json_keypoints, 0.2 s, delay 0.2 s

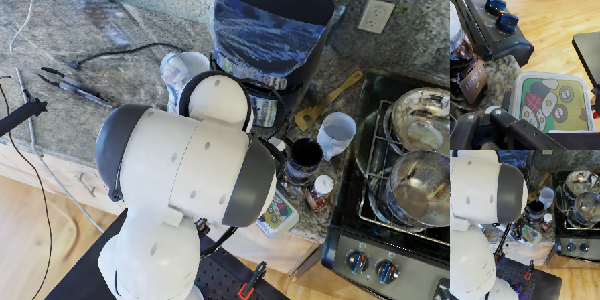R 334 -68 52, -15 -81 -57, -98 18 0, 88. Camera 9 -141 1040, 35 25 -90, 59 -81 0
{"arm": {"points": [351.7, 28.4, 120.9, 386.7, -78.2, 52.1, 280.5, -58.4, 52.3]}}

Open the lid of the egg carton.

{"arm": {"points": [351.7, 27.5, 114.3, 387.0, -79.0, 45.4, 280.5, -59.2, 45.4]}}
